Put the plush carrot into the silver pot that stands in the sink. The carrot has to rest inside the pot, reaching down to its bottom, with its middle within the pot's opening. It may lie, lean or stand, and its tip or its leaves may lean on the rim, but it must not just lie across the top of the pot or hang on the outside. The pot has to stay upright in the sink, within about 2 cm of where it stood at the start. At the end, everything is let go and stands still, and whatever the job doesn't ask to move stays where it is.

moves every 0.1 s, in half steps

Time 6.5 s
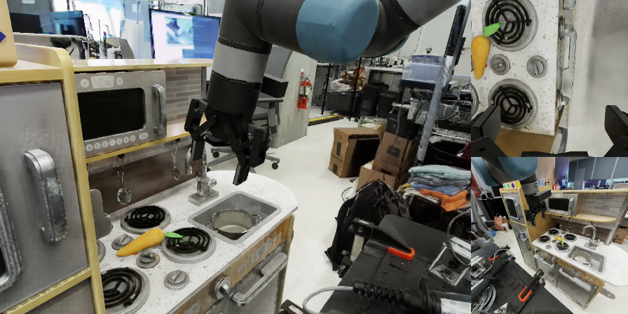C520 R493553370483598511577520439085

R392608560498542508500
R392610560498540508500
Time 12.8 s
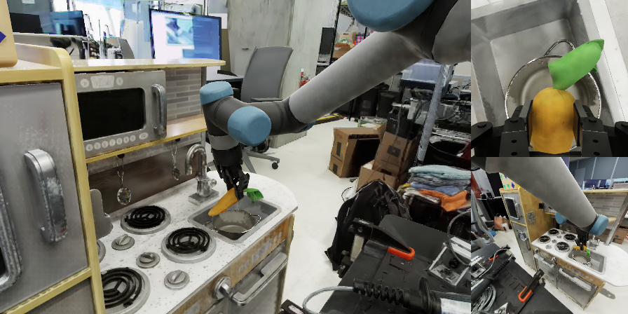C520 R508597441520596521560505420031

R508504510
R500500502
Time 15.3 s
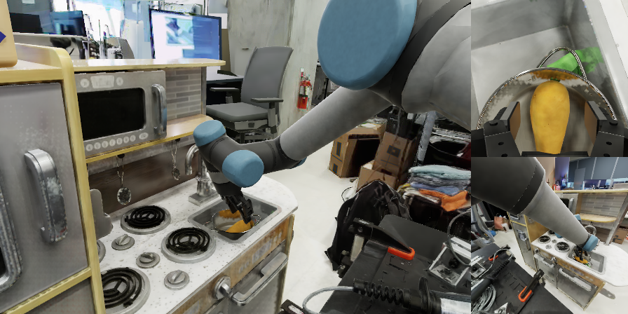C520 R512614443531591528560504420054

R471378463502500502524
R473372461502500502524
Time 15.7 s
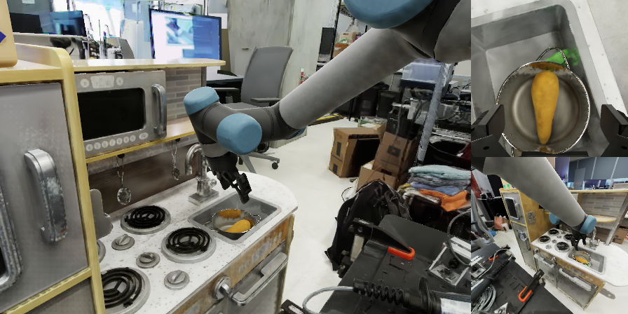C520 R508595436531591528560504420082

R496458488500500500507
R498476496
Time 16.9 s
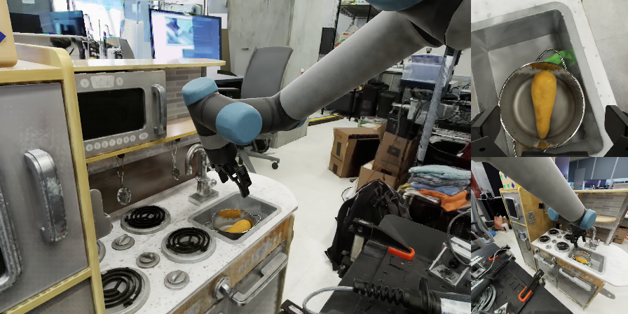C520 R507591435531591528560504420085

hold
hold
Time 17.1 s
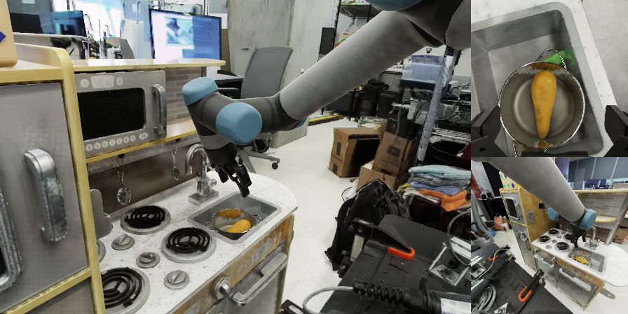C520 R507591435531591528560504420085

hold
hold
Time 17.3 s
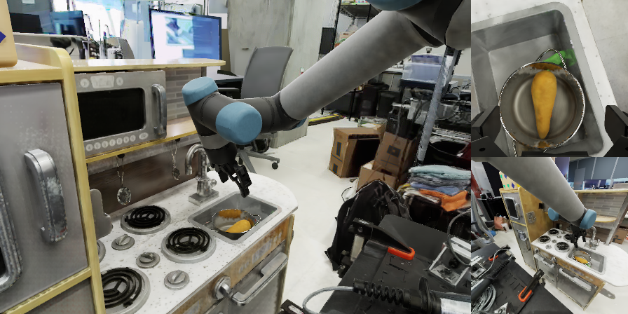C520 R507591435531591528560504420085

hold
hold
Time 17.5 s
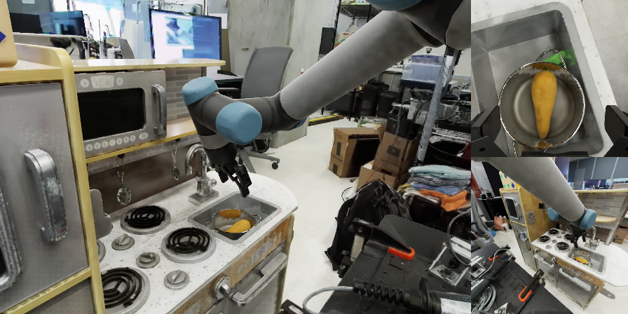C520 R507591435531591528560504420085

hold
hold
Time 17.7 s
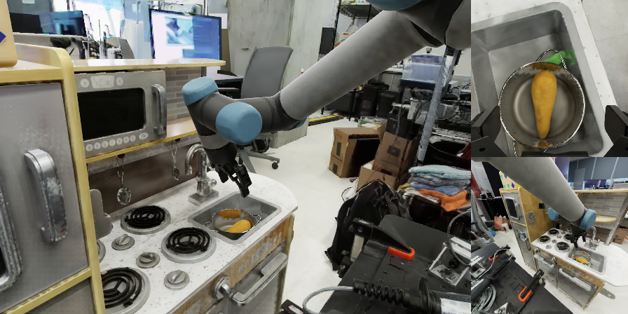C520 R507591435531591528560504420085

done
